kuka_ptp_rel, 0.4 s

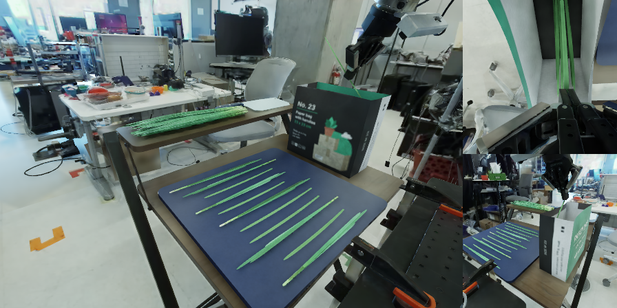R joints -6 15 -15 -127 8 165 -21, 605 -236 277, 36 -15 -92, 12 99 -12, 5. Camera 290 437 361, 68 -57 -46, -62 -78 4

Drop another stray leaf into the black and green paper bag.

PTP_REL {A1 -1.04, A2 1.00, A3 1.12, A4 -0.40, A5 0.80, A6 2.05, A7 -0.87}
GRIP(0.0)
